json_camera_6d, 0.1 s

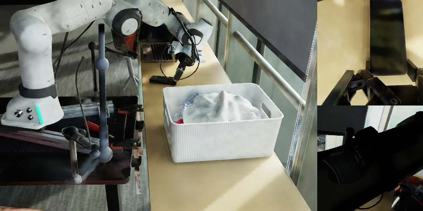R 80 -125 1796, -42 76 50, 20 -46 87, 64. Camera 742, 0 -88 -47
{"arm": {"position": [0.080, -0.125, 1.796], "rotation": [-0.886, -0.461, -0.042, 0.197, -0.458, 0.867], "gripper": 0.064}}

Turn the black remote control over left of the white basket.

{"arm": {"position": [0.080, -0.128, 1.788], "rotation": [-0.886, -0.462, -0.042, 0.197, -0.457, 0.868], "gripper": 0.024}}
